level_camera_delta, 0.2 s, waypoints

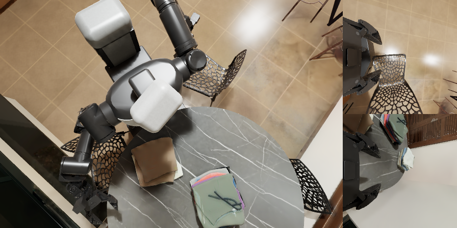R -306 971 -358, 56 39 -73, -79 -3 -62, 92. L 124 1154 738, 19 95 24, 82 -2 -57, 92. Camera 1203, 0 98 18, 100 0 0

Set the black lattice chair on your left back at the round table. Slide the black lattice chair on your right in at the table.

R484500508502512494500 L500500500
